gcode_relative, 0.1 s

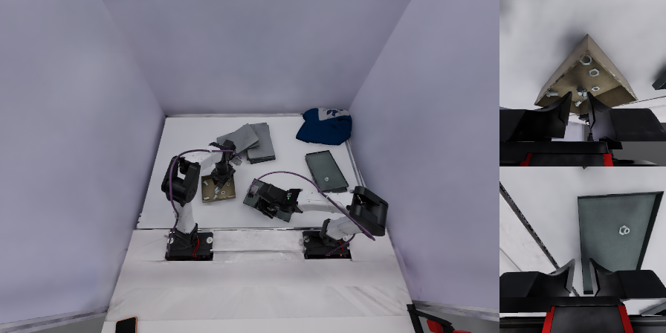R 130 -38 42, 21 46 -86, 90 -43 0, 32. L 270 190 35, -4 3 -100, -61 -79 0, 34. Camera -167 40 969, 50 -1 -87, -1 -100 0

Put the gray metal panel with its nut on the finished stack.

T1 G91 G1 X0.6 Y0.5 Z-3.2 A-0.5 B0.4 C0.0 S32.5
T2 G91 G1 X-0.4 Y0.2 Z-0.3 A0.0 B0.0 C0.0 S33.3
